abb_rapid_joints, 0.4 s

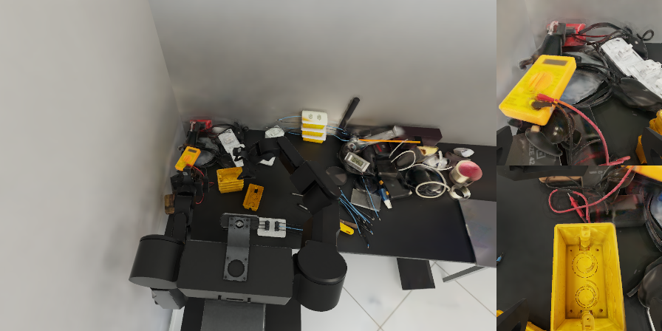R joints -60 10 58 -52 -51 70 46, 485 49 148, -16 67 -72, 97 23 0, 89. L joints -2 -5 3 113 5 0 -42, 443 233 143, 94 1 -35, 1 -100 0, 99. Camera -173 -35 1221, 53 3 -85, 7 -100 1
T_ROB_R: MoveAbsJ [-59.8,9.6,57.6,-51.9,-51.0,70.3,46.4], vmax, fine, tool0;
T_ROB_R: g_MoveTo 89.0;
T_ROB_L: MoveAbsJ [-2.0,-4.6,2.6,113.2,5.0,0.3,-41.9], vmax, fine, tool0;
T_ROB_L: g_MoveTo 99.3;

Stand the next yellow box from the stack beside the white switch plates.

T_ROB_R: MoveAbsJ [-59.3,8.7,57.5,-51.3,-48.5,70.0,44.5], vmax, fine, tool0;
T_ROB_R: g_MoveTo 90.1;
